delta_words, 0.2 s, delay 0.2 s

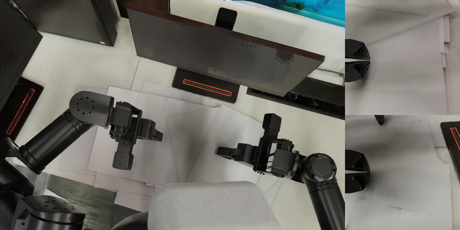R 151 1102 113, -56 81 16, 78 58 -22, 0. L -49 1102 161, 34 94 -7, -92 35 20, 0. Camera 1129, 0 98 21, 100 0 0

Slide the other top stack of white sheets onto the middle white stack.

R right 3 down 3 near 2 tipright 1 L left 8 down 1 away 2 tipaway 0
